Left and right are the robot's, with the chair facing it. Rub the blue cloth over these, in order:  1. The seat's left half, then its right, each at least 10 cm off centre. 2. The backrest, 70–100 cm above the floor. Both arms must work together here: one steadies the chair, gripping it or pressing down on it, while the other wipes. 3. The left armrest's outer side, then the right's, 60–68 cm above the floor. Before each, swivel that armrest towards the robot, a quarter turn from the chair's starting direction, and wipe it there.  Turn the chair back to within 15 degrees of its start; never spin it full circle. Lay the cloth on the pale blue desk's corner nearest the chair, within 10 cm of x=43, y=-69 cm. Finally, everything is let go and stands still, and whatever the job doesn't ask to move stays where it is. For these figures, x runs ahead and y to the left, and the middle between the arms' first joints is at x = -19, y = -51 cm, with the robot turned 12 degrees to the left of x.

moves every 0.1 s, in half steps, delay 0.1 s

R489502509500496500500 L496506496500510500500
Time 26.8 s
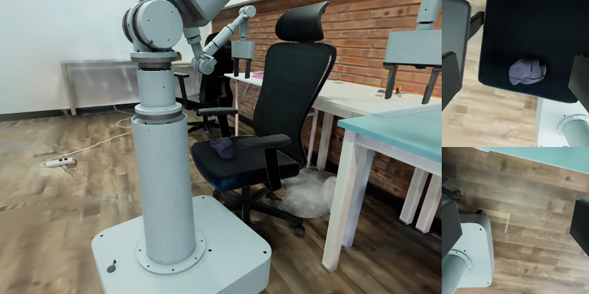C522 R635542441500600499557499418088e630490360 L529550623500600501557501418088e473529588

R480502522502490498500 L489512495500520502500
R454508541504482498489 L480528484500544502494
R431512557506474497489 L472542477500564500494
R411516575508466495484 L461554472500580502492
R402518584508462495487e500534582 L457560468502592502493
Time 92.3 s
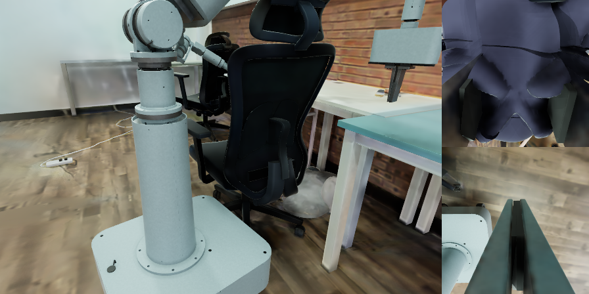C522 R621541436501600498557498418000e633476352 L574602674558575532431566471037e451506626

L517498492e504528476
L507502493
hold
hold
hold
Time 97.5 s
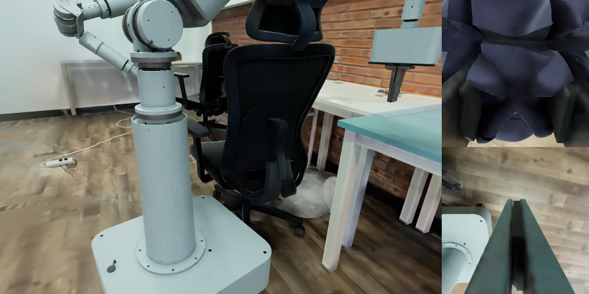C522 R621541436501600498557498418000e633476352 L444603563505581558540552425037e370490500

L538502432e516518494
L538500440
L535500446
L525500463e511520505
L516500478e500524520
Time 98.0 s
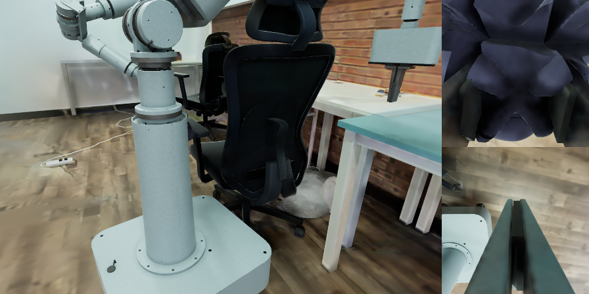C522 R621541436501600498557498418000e633476352 L453603547505581558540551424037e375493496

L511500491
L506500497
hold
hold
L493500511
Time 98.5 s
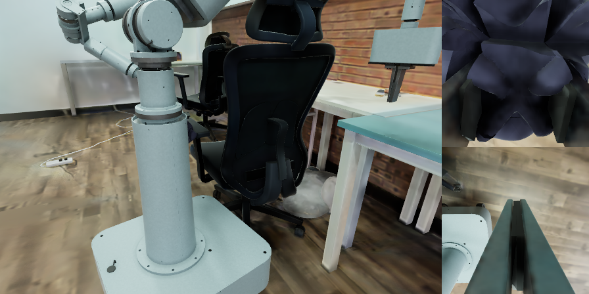C522 R621541436501600498557498418000e633476352 L454603545505581558540551424037e375495498

L486500519
L476500539
L465498556e465500554
L461498570e460500566
L463498578
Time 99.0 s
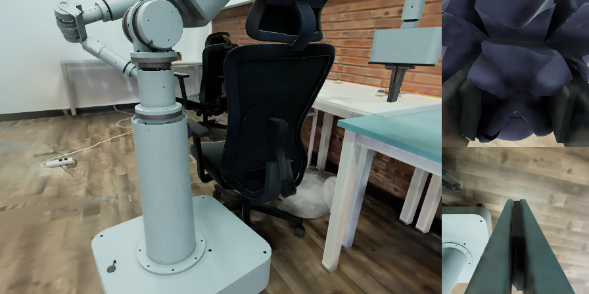C522 R621541436501600498557498418000e633476352 L449603554506582557540551424037e370494505

L464498582502502500490
L466498584
L470498583506500501490
L472496581510498503490
L470496581510502515490
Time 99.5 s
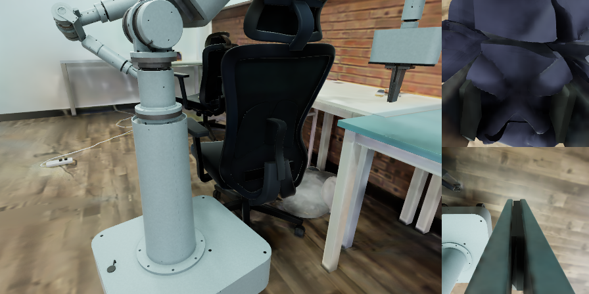C522 R621541436501600499557498418000e633476352 L439603574505580560539553425037e363494519

L468498586507506529490e505534552
L466498588501516548490e517554571
L463498590492526565490
L479498591486534562490
L495498593479540556490
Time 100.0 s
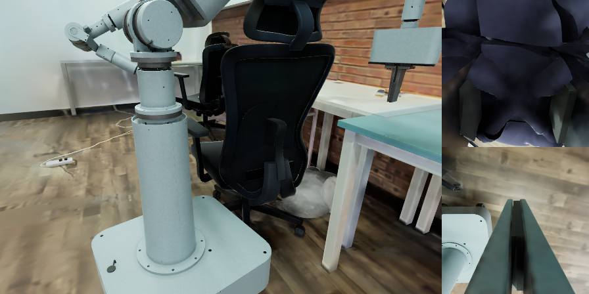C522 R621541436501600499557498418000e633476352 L429603596482578560501561421037e367505536

L509498592440532548490
L523498588406518543490
L545490588402526542490e611542728
L561486590401540540490e637526730
L586482580411540519490e635510690
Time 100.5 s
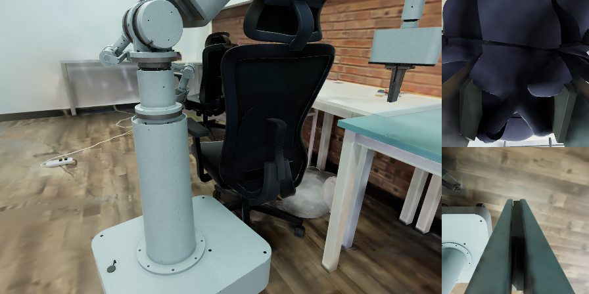C522 R621541436501600499557498418000e633476352 L431605614458589516460498408037e381516575

L597482563426528499490e620498637
L572490535451516495490
L548494521472510497490
L523496510486504499490
L506498503
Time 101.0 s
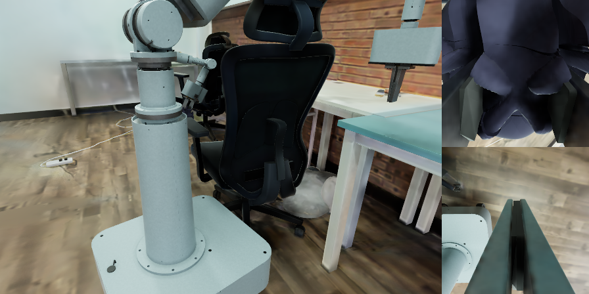C522 R621541436501600499557498418000e633476352 L447603624455587479443454432037e405517604

hold
hold
L514500499500508498490
L530502495500514498490
L513502471500502498490
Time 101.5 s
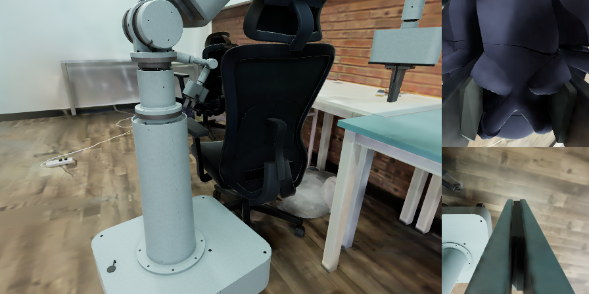C522 R621541436501600499557498418000e633476352 L449603624454587480441454434037e406517604

L491500449500488498490
L474502422494484499490
L473502406492484497490
L477502390489484495490
L484502375487484493490
